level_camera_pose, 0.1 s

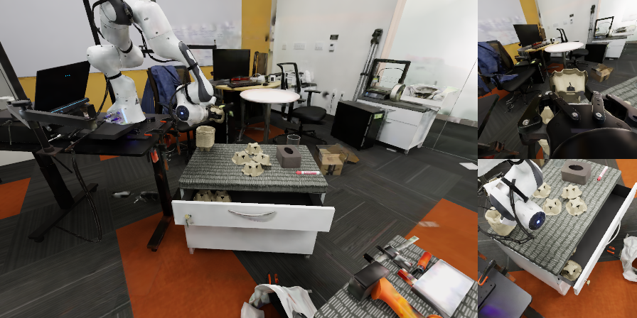R -147 356 1245, 32 27 91, 91 17 -37, 71. Camera 598, 0 47 88, 100 0 0
R463589561532527591591517463071

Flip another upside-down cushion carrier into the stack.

R452589564523513596596514475070
